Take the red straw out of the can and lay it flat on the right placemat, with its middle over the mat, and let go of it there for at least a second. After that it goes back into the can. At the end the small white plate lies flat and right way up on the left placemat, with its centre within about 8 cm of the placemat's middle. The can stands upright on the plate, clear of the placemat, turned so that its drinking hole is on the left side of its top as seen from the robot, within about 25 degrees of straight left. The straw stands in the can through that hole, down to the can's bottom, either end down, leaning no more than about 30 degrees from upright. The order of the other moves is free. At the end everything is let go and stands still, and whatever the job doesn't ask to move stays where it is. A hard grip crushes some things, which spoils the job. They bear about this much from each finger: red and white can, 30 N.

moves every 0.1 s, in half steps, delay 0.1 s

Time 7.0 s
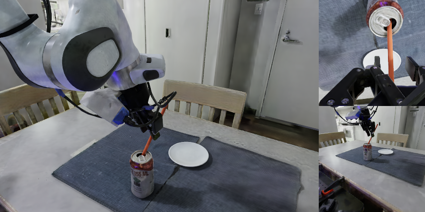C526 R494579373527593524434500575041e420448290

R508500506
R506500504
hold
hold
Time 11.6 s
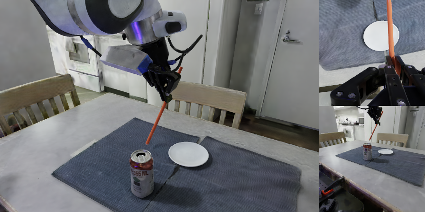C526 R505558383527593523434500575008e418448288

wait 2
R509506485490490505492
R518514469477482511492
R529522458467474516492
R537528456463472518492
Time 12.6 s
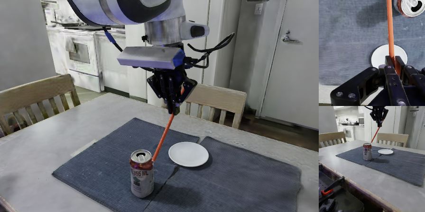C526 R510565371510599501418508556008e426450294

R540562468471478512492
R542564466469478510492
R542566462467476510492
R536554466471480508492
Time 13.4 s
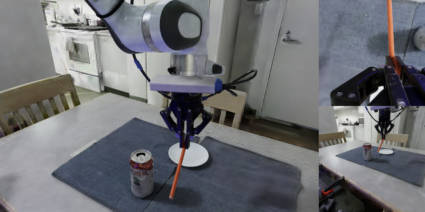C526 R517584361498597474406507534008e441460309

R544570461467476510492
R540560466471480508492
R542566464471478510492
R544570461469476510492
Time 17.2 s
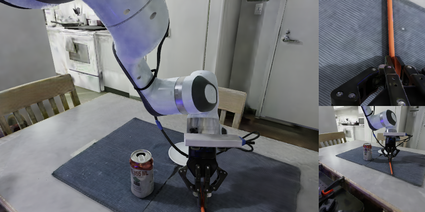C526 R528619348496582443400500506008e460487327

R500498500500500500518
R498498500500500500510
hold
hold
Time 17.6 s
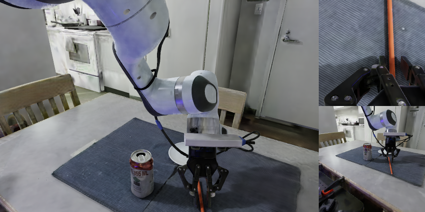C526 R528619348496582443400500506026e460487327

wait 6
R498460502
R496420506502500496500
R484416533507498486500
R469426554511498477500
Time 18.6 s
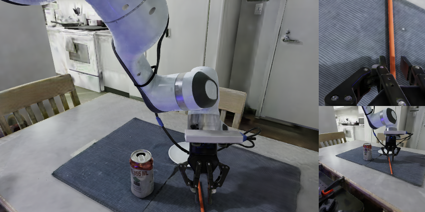C526 R529613351499583444400502506026e458484326

R461454546509498479500
R453480555514496475500
R454496559516496471500
R463502550514496473500
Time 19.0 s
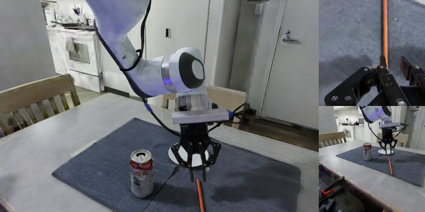C526 R525607361511586450401515505026e452477326

R461498556516496471500
R460496562518498469500
R469494552516498473500
R467492556516498471500
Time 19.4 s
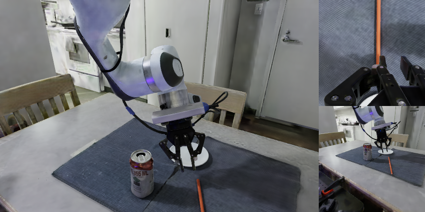C526 R519607372524587458405529506026e446475327

R468492560518498467500
R473492550516498471500
R469494556516498469500
R468492562518496467500
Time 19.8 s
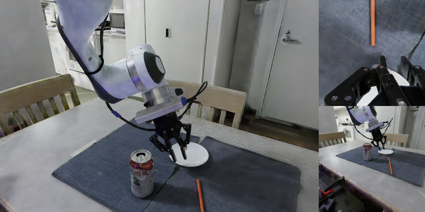C526 R515607383538586465410543507026e440473330

R475492553516498471500
R472494558516498471500
R472494564518498469500
R479496555516496471500
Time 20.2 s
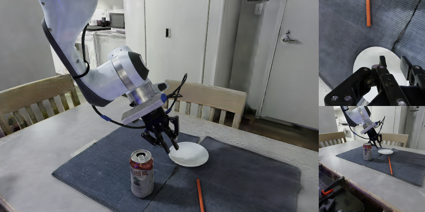C526 R510605393552581474418556511026e434473333

R479502555514496473500
R483508551512498475500
R489510547511498477500
R495510544509498479500
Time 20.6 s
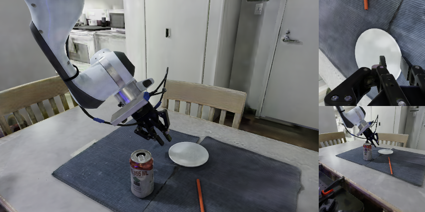C526 R505605401562576480426565514026e429474336

R504518534507498484500
R510524527505498488500
R513528519502498492500
R515528515500498494500
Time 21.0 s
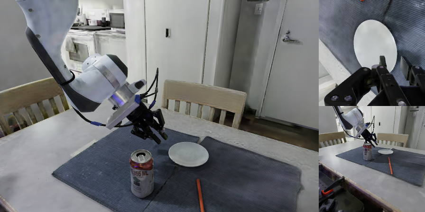C526 R504606404567573483429569516026e426476338

R513526515
R513526515
R511526517500498494500
R511520515500498494500
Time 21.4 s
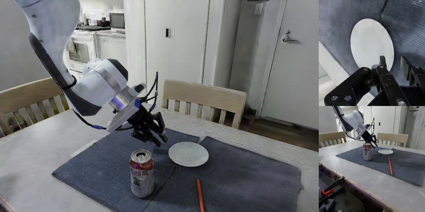C526 R504609405567572483430569517026e426478340

R511516513
R511510511
R513506511
R513504511
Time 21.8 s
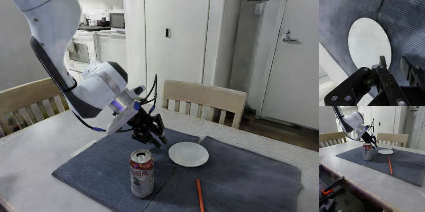C526 R504611405568572483430570517026e426479341

R513504509
R510506509
R506506506
R502504504
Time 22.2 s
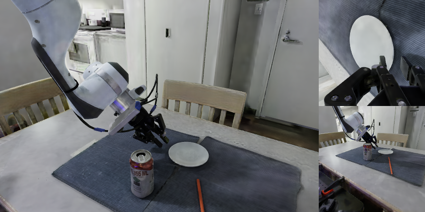C526 R505611406569571483431571516026e426480342

hold
hold
hold
hold
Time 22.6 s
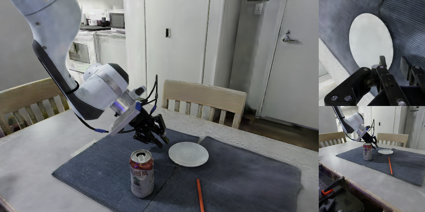C526 R505611407569570483432571516026e426481343

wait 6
R506508494
R514518493
R521526491
R525532489
R522530493
R524522497
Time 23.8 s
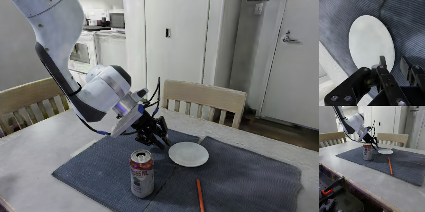C526 R507614405568571483431571516026e426482343

R524516501
R524512503
R526510504
R526510502
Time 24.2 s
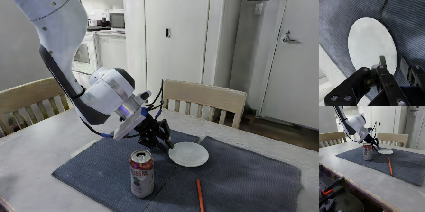C526 R510615404568571483431570517026e428483344

R528510502
R522510503
R518510505
R514508505
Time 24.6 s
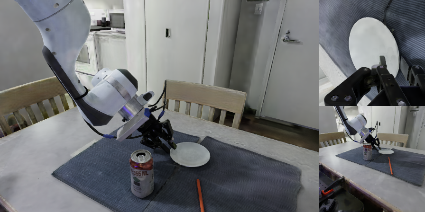C526 R512615404568571483431570517026e428484344

R510508505
R510508505
R510508505
R510508505
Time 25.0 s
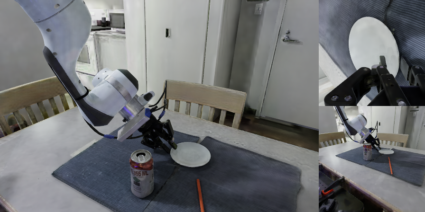C526 R512616404569571483431571517026e429484344

R508506502
R504504502
hold
hold
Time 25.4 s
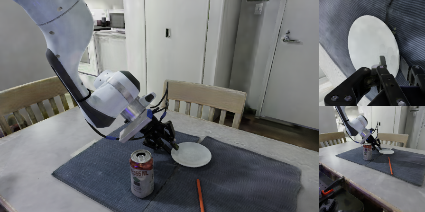C526 R514617404569570483431571516026e429485344

R496498502
R496498500
R496498500
R496498500
R496498500
R496498500
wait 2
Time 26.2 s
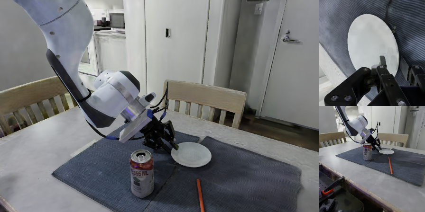C526 R513617405569571483431571516026e429485345

hold
hold
R500498498500500500474
R500498498500500500474
R500498498500500500477
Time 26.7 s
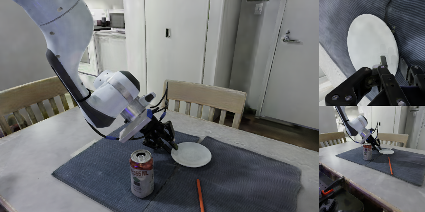C526 R513617405569571483431571516014e429485345

R500498498500500500486
R500498498500500500494
R500498498500500500494
R500498498500500500494
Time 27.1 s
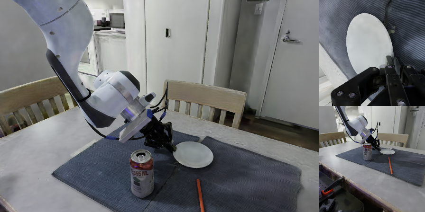C526 R513617405569571483431571516006e429485344

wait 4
R500470498
R498442498
R498418496
R496404492
R495428486
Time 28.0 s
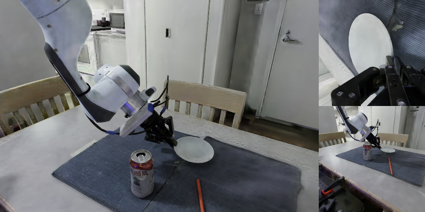C526 R514608406570570485432571516006e429481342

R491458483
R489486481
R489502483498504504494
R491506487498504502494
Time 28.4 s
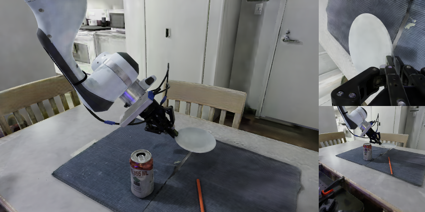C526 R514602405570570486431571516006e428477338

R492504492
R496500498
hold
R500496502
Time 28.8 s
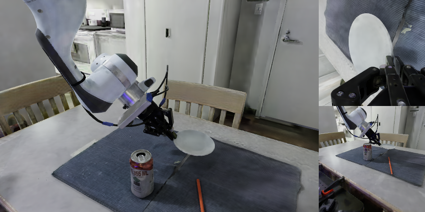C526 R513603404569571484431571516006e428476338

R502496502
R502496502
hold
hold
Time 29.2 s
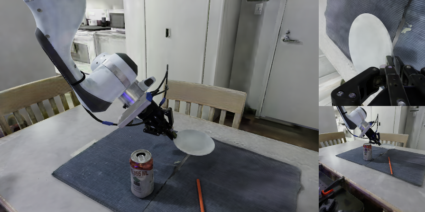C526 R513603404569571484431571516006e428476338

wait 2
R471502508498506500494
R441502515498512500494
R421500521500516500494
R408498529500518498494
